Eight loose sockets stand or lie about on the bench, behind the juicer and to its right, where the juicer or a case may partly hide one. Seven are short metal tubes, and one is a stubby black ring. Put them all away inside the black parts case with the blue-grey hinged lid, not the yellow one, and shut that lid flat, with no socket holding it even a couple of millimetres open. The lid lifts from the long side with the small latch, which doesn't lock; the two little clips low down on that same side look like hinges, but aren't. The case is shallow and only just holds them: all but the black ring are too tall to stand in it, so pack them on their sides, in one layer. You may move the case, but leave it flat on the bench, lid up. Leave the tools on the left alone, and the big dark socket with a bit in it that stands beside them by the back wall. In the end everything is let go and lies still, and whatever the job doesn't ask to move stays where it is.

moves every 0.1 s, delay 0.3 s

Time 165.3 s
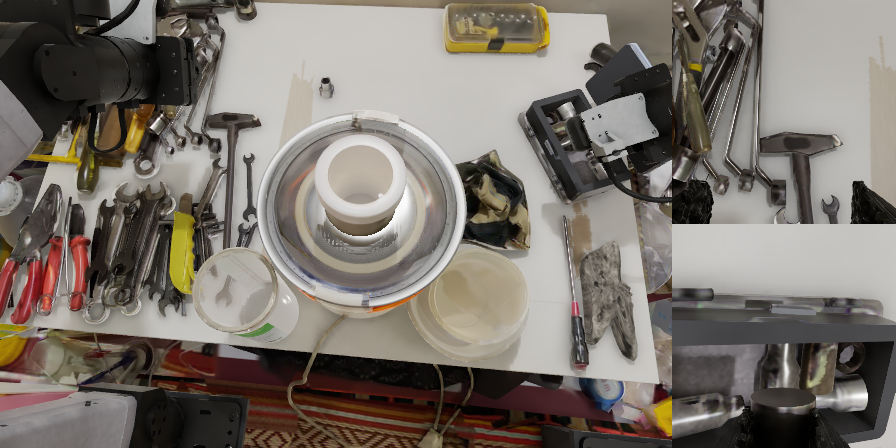C571 R584634328476594525464468588022 L450608339505578562600499492056

R493519503500498504500
R493517503500498503500
R494517503500499503500
R494517502500499503500
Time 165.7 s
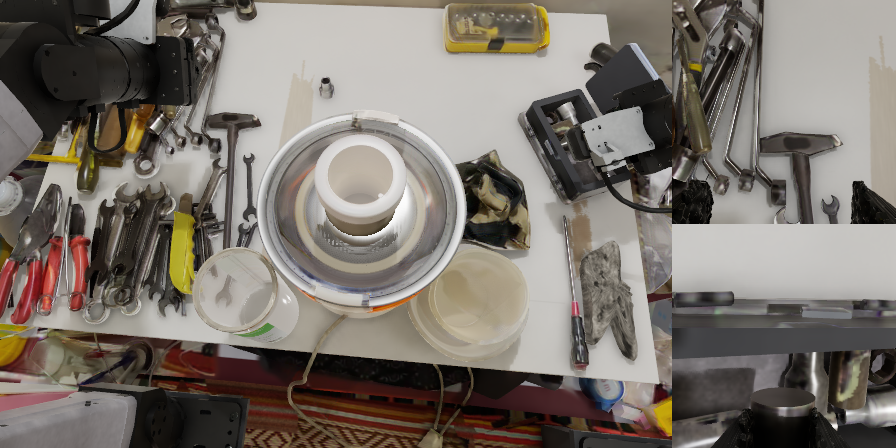C571 R585639327473593523466468589022 L450608339505578562600499492056

R494518501499499503500
R493516501499499503500
R493514501499499503500
R493514501499499503500
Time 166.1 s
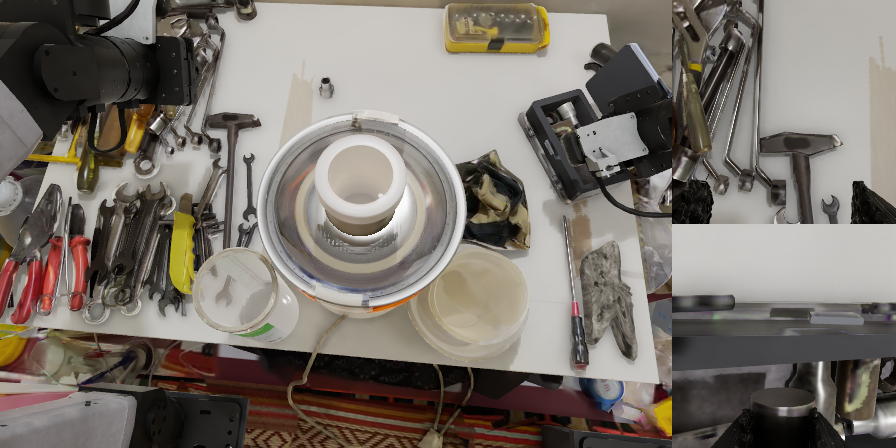C571 R585642327473593524466467588022 L450608339505578562600499492056

R494512501499499503500
R494511501499499503500
R494510500498499503500
R494510500498499503500
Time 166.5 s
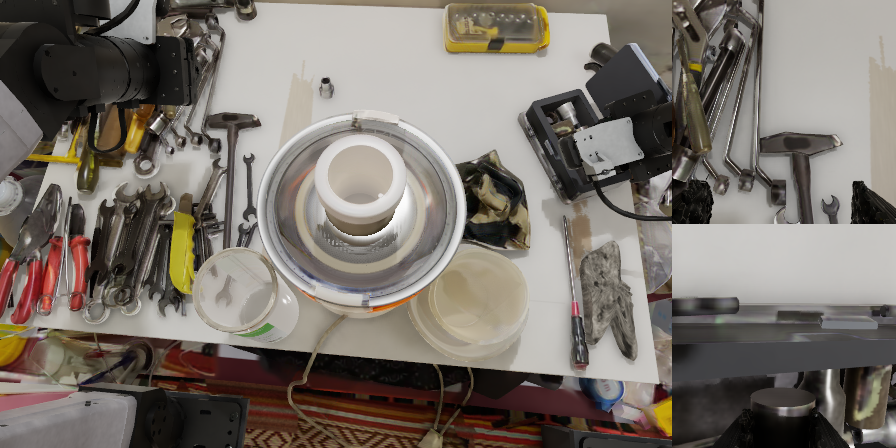C571 R585643327473593525466467588022 L450608339505578562600499492056

R494510500498499503500
R494509500498499503500
R495507500498499503500
R496504500
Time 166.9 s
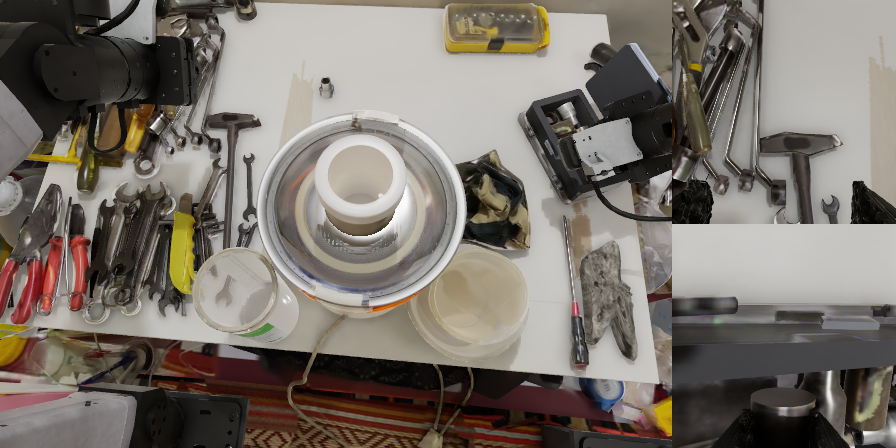C571 R585644327472593525466466588022 L450608339505578562600499492056

R498500501
R499499501
hold
hold
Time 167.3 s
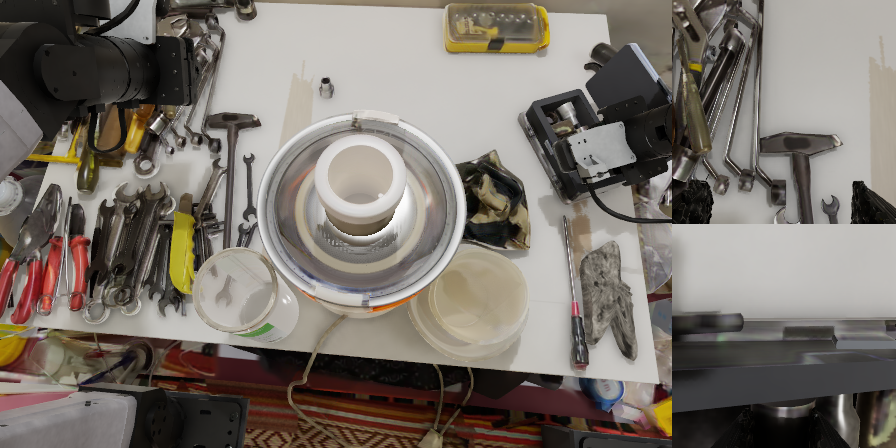C571 R584646327470593523467468589022 L450608339505578562600499492056

hold
R498499501
R497499501
R498499501501500499514
R498499501501500499507
R498499500
